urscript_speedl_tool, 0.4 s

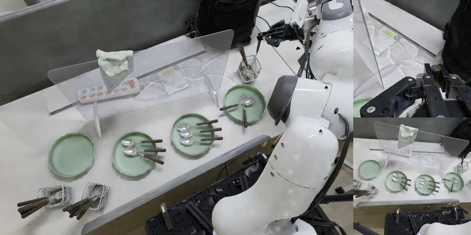R 358 745 682, -75 58 32, 40 1 92, 15. Camera 1039, 0 92 38, 100 0 0

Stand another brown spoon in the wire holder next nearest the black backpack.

speedl(in_tool([-0.053, 0.004, 0.030, 0.00, 0.00, 0.00]), a=5)
rq_move(255)
